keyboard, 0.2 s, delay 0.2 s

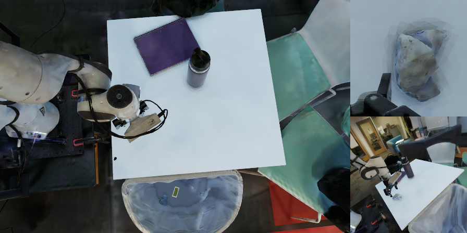R -171 1022 184, -4 100 -1, -82 -3 -58, 87. Camera 1116, 0 98 19, 100 0 0

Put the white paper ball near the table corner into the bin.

> a1 w4
